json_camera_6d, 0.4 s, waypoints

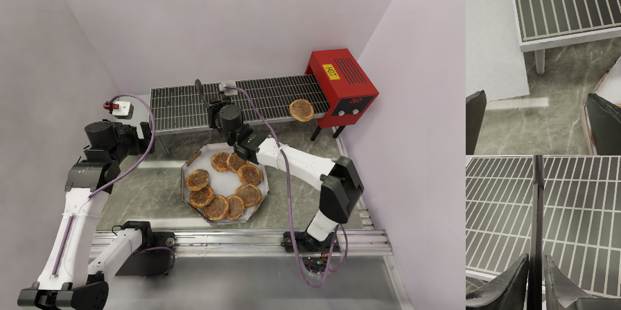R -76 -160 735, -42 -72 56, 90 -22 39, 14. L -307 -57 692, 2 -55 84, 100 3 -1, 81. Camera 856, 1 -51 -86
{"right": {"position": [-0.076, -0.160, 0.735], "rotation": [0.154, -0.662, -0.733, 0.896, -0.220, 0.387], "gripper": 0.014}, "left": {"position": [-0.307, -0.057, 0.692], "rotation": [0.020, -0.836, -0.548, 1.000, 0.030, -0.008], "gripper": 0.081}}

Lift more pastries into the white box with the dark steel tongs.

{"right": {"position": [-0.043, -0.199, 0.774], "rotation": [0.007, -0.607, -0.795, 0.970, -0.190, 0.154], "gripper": 0.000}, "left": {"position": [-0.307, -0.057, 0.692], "rotation": [0.020, -0.837, -0.547, 1.000, 0.029, -0.009], "gripper": 0.081}}
